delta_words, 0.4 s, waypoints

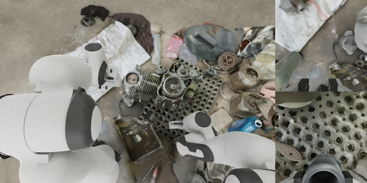R 277 1003 129, -1 100 3, 100 1 0, 46. L -187 859 321, -2 97 -26, 100 0 -9, 26. Camera 1113, 0 95 33, 100 0 0

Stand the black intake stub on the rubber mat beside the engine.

R right 87 down 15 away 58 tipnear 1 ccw 16 tipright 1 close 10 L right 0 tipaway 0 open 1
